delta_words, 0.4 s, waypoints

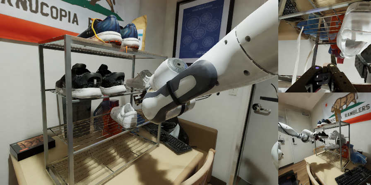R 23 170 702, -28 56 78, -91 11 -40, 37. Camera 541, 1 16 99, 100 -6 0

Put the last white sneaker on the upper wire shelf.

R left 11 away 3 tipnear 1 ccw 1 tipleft 2 close 1
